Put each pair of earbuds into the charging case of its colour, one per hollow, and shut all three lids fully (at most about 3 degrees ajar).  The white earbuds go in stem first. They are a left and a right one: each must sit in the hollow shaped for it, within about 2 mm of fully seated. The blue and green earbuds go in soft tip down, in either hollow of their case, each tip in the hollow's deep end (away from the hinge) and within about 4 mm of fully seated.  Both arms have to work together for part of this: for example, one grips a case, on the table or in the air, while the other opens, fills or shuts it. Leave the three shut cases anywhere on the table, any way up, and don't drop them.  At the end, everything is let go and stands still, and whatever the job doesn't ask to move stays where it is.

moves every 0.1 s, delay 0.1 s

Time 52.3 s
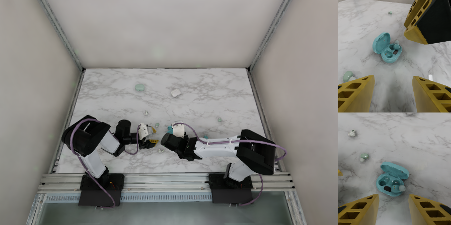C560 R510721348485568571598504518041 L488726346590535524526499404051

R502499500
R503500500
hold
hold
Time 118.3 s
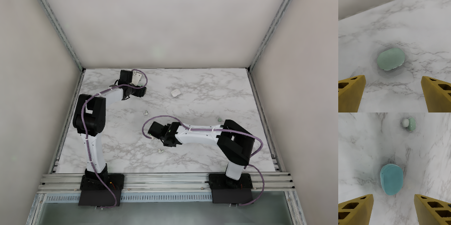C560 R507723349505586550515450585055 L455722425519572567593508465075

L498513518507495491500
L498513518507495491500
L499510516506496492500
L499509513505497494500
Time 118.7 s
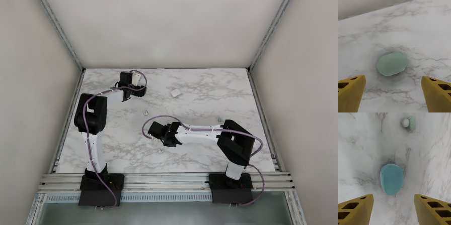C560 R507723349505586550515450585055 L455724427520568571595505469075

L499508511504498495500
L499508510504499496500
L499509509503499496500
L498510509503499497500
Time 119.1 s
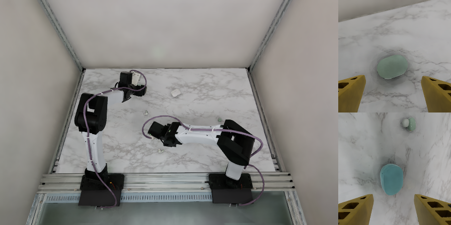C560 R507723349505586550515450585055 L456724428521566572595503470075

L498508507502499497500
L499503505502499498500
L501497505503500499500
L502495504
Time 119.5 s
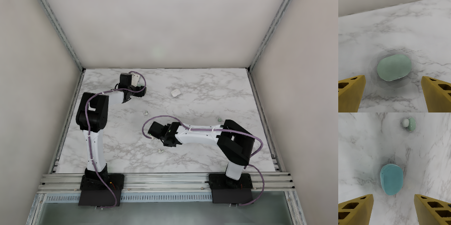C560 R507723349505586550515450585055 L455727430521565573596501471075

L501497502
hold
hold
hold
